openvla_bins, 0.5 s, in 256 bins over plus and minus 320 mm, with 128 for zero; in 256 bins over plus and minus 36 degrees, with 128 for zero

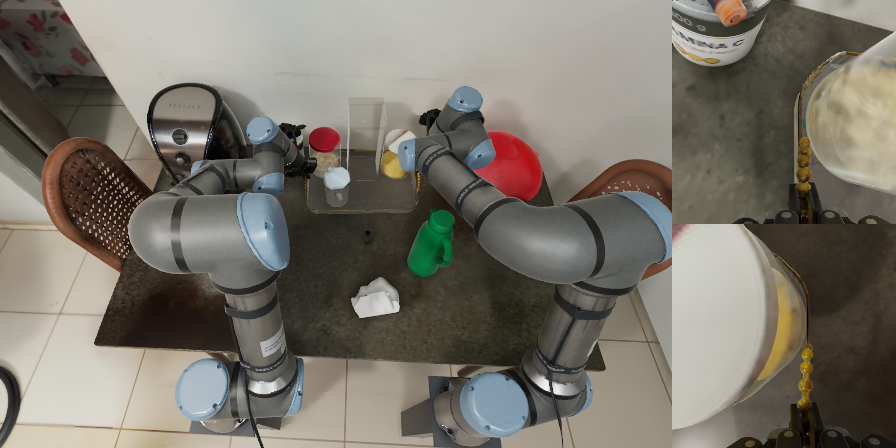R 261 -170 1152, -17 42 89, 98 6 16, 9. L -97 -159 1190, 29 25 93, 95 -19 -25, 9. Camera 1035, 0 -52 -85

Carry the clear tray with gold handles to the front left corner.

120 132 121 128 128 129 0 120 132 121 129 128 129 0
